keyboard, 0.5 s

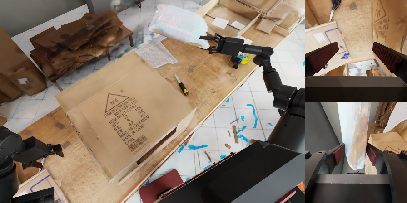R 275 637 772, -97 3 24, 1 100 -4, 54. L -460 791 150, 0 100 -1, 87 1 50, 86. Camera 1110, 0 86 51, 100 0 0

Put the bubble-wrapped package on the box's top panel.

R> a174 f30 s257 i1 q40 j1 x40
